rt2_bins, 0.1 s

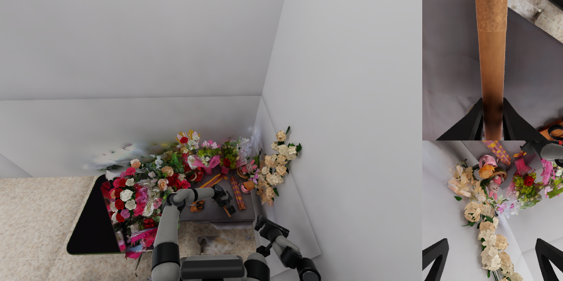R 196 -259 372, 77 -2 -64, 34 86 39, 89. L 415 -86 62, 0 0 -100, -48 88 0, 17. Camera -74 4 1228, 67 -2 -74, -3 -100 0

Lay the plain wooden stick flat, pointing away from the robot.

0 128 128 128 128 128 128 2 130 127 126 129 127 103 255
